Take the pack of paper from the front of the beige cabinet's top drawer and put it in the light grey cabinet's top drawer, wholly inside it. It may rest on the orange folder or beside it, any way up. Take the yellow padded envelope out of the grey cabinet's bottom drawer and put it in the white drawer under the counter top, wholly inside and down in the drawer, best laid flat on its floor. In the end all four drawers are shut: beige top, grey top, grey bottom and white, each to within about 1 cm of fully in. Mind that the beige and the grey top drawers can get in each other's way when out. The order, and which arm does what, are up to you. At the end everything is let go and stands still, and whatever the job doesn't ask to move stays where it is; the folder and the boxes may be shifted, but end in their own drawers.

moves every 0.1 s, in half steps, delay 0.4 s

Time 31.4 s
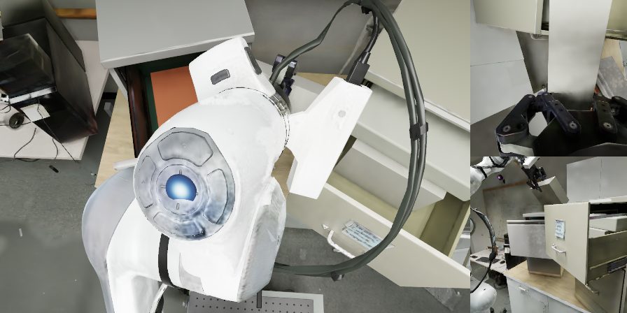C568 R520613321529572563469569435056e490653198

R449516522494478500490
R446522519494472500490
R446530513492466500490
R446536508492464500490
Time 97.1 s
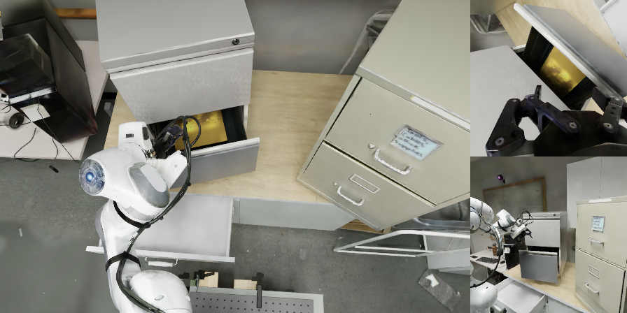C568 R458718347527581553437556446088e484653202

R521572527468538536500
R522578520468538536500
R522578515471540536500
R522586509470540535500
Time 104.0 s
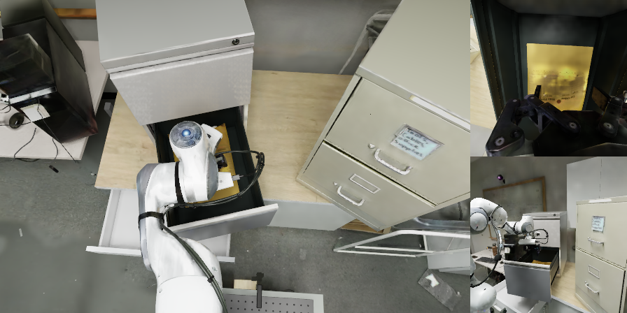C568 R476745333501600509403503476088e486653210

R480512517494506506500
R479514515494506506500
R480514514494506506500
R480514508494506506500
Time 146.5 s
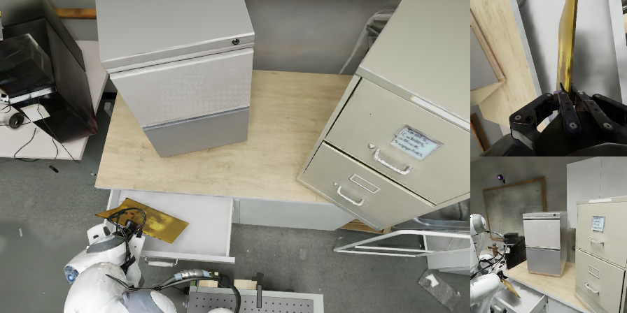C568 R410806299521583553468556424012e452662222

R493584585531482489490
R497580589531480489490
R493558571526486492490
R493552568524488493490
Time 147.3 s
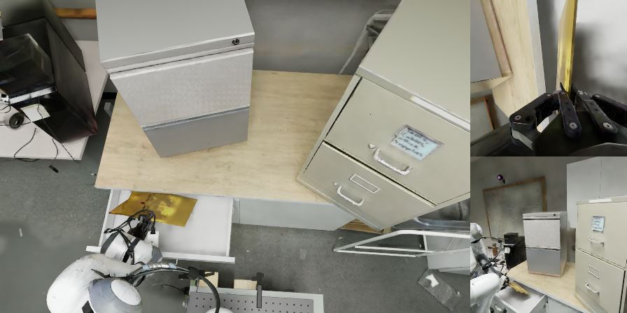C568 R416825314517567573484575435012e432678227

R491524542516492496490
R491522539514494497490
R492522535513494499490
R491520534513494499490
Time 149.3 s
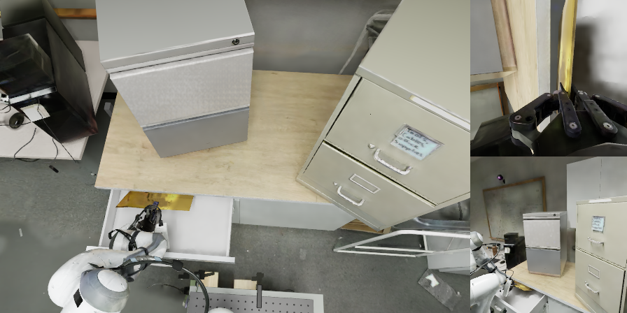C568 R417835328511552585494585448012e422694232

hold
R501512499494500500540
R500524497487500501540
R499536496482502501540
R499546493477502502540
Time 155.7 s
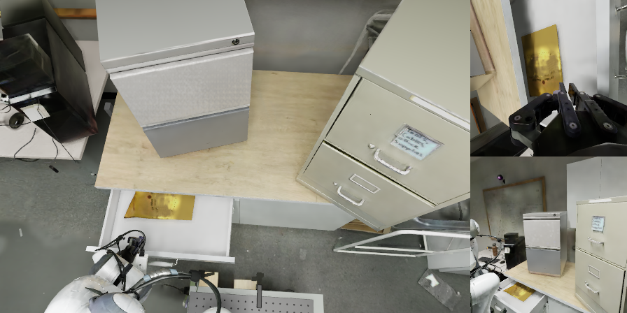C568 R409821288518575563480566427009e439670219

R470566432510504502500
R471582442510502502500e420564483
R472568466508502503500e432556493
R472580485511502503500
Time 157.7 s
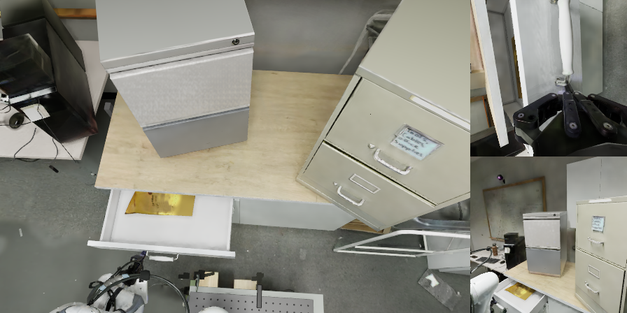C568 R405852281525558578485582444000e412701212

R500528606
R501528610
R501528613500496503500
R501528605
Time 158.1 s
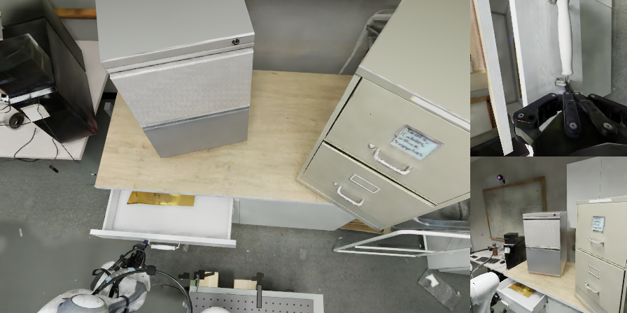C568 R406852293525556579485583446000e412703218

R501530610501496501500
R501530613
R500530606e507548562
R501530610500494500500e510550568
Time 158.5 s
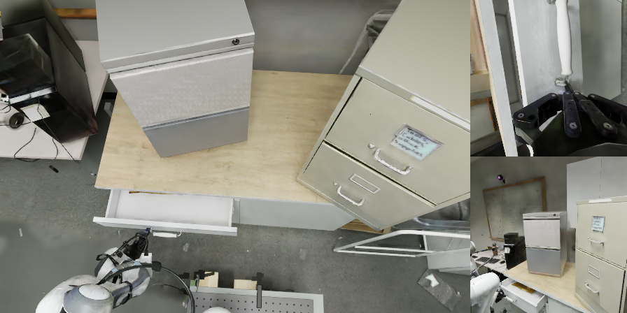C568 R407852305525555579484583447000e412706223

R502530615
R501530608
R501530608499494501500
R501530602500494503500
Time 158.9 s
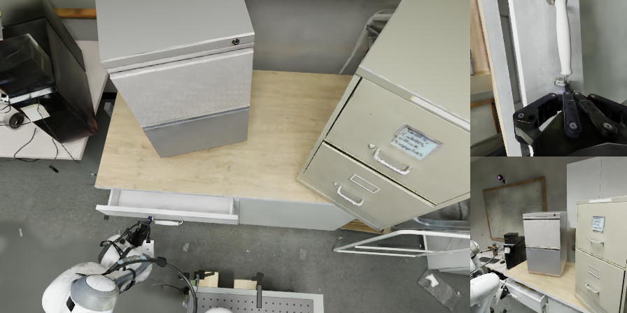C568 R408852318526554580484584449000e413709229

R500530592500494503500
R499530582499494501500
R499530571499494501500
R498530555499492501500
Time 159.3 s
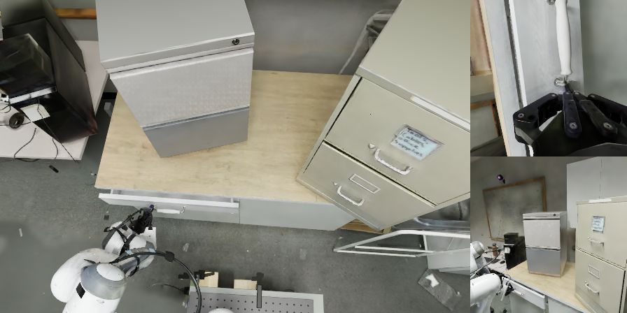C568 R409852331527553581484585450000e415712236

R496530548496492501500
R496530542496492501500
R496530542496494501500
R495530535494494503500
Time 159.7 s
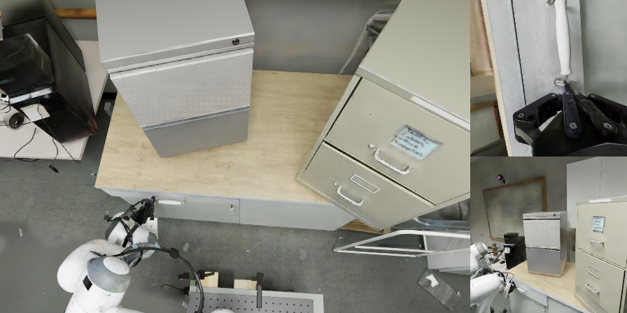C568 R409852340527552581484586451000e416715240

R495530535496494504500
R497530537496494504500
R496528542497494503500
R496528548497494503500
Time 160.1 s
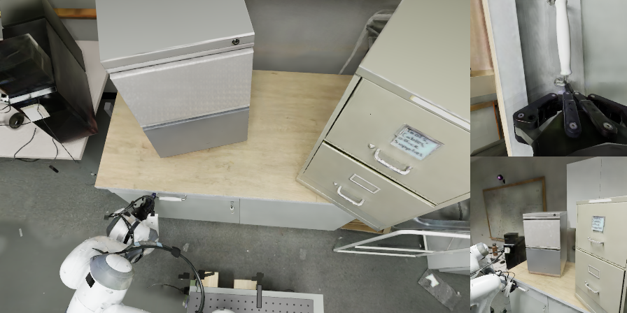C568 R410852343527551581485586451000e417717242

R496526548497494503500
R496526548499494501500
R496524548500494503500
R498524547500494503500
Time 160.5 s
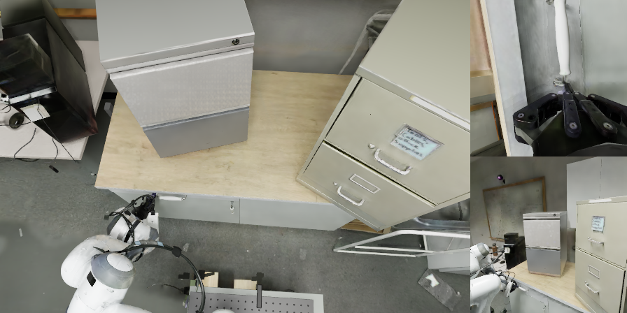C568 R410853344527552581485585450000e417717243

R498524547
R498522547
R498522547
R498522547
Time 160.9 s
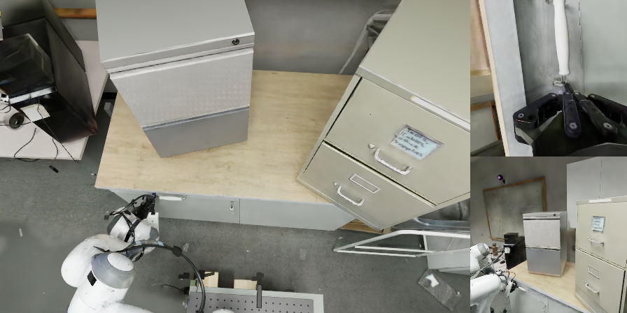C568 R409853344527553581485585449000e417717243

R495514524497494503540
R494506503494494506540
R492494477491494506540
R491478453491496506540
R492468440490496507531
R494456411484496507522
R496448387480496508513
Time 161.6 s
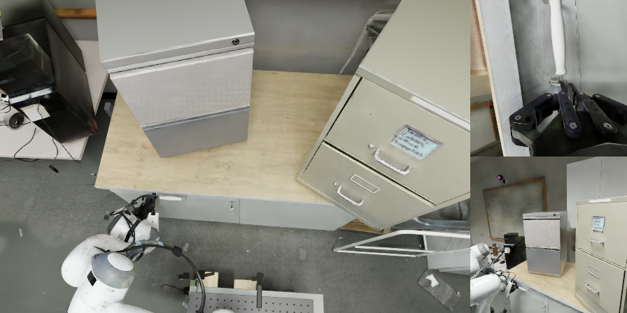C568 R409854343526555580485584448016e417717243

R496430378473496509500
R496414378469498511500
R499402384466498511500
R500394388464500512500
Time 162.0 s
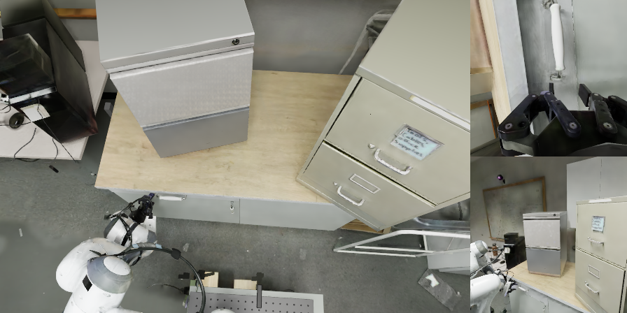C568 R407849336525557578484582445051e418710240

R503406400467500512500e595370483
R501418410472500511500e592390486
R502450434477500508500
R505476456484500507500
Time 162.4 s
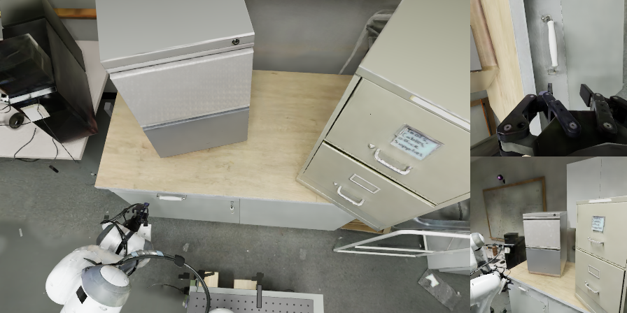C568 R406837322522566572482575437053e423693234

R505494476490498504500
R503506486493498504500
R499510490493498504500
R493510493493498504500
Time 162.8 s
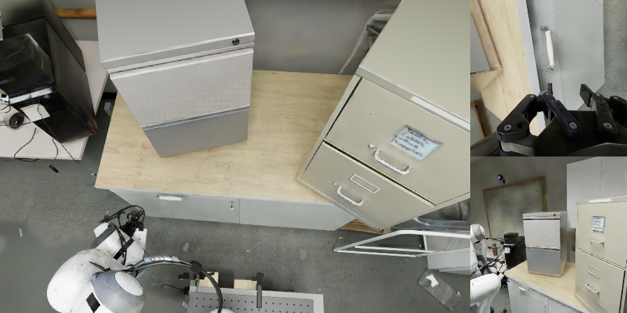C568 R405825312520574564479567429053e433679231

R493506496496498504500
R494504500
R496500501
R496500501
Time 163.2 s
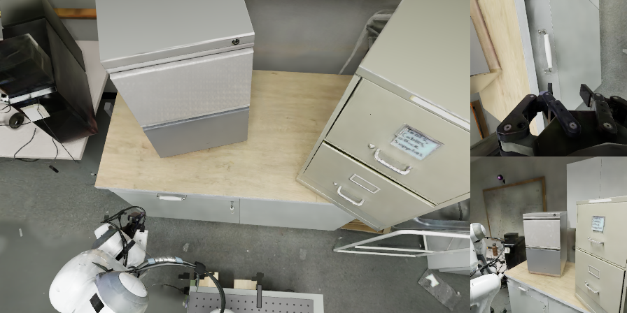C568 R407824310520575563479566428053e435677230

R496498501
R497498503
R497498503
hold
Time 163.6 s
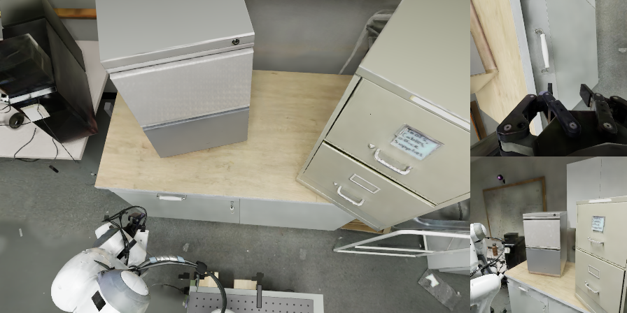C568 R406825309519577561478564426053e436677231

hold
hold
hold
hold
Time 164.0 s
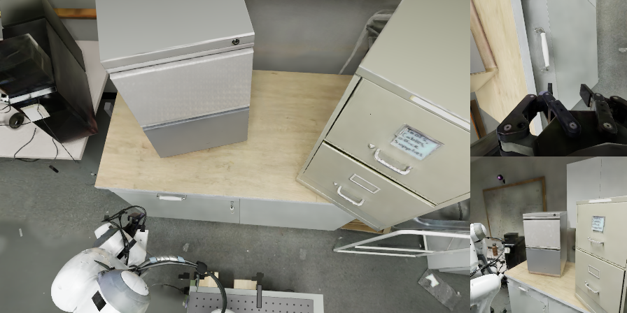C568 R406825309518577562479564426053e436677231

hold
hold
hold
hold
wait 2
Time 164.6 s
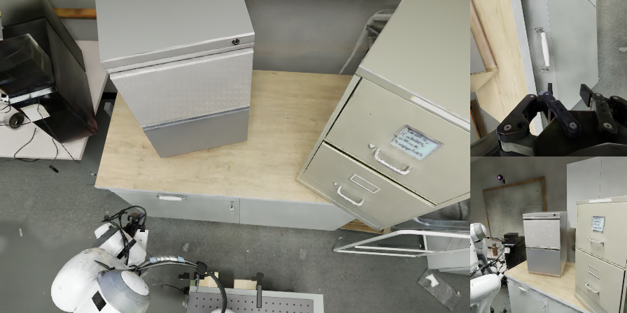C568 R406825309518577562479564426053e436677231

hold
hold
hold
hold
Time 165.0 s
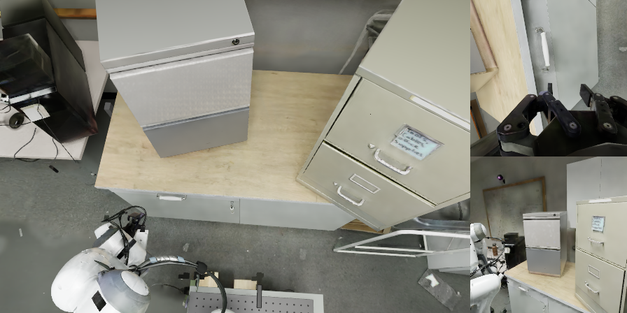C568 R406825309518577562478564427053e436677231

done
